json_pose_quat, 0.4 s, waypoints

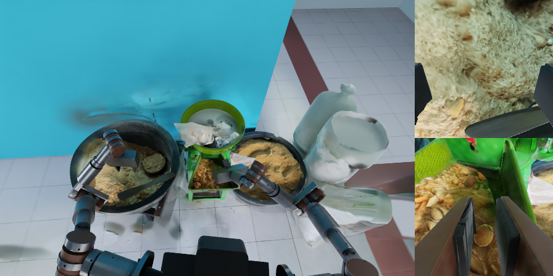R 486 -15 668, 59 30 -75, 37 -92 -8, 14. L 461 452 622, 0 1 -100, 2 -100 -1, 72. Camera -90 40 1741, 57 3 -82, 9 -100 3
{"right": {"position": [0.486, -0.015, 0.668], "rotation": [0.103, -0.921, -0.165, -0.339], "gripper": 0.014}, "left": {"position": [0.461, 0.452, 0.622], "rotation": [0.003, -1.000, -0.008, 0.001], "gripper": 0.072}}

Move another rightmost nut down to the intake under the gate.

{"right": {"position": [0.538, 0.029, 0.629], "rotation": [0.084, -0.926, -0.063, -0.364], "gripper": 0.008}}
